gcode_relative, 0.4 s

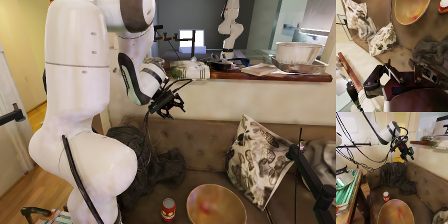R 589 -110 621, 30 -58 -76, -21 74 -64, 66. Camera -282 -255 1072, 87 20 -44, 23 -97 0

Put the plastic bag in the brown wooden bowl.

G91 G1 X70.1 Y49.4 Z74.4 A-3.4 B-1.2 C18.5 S74.0
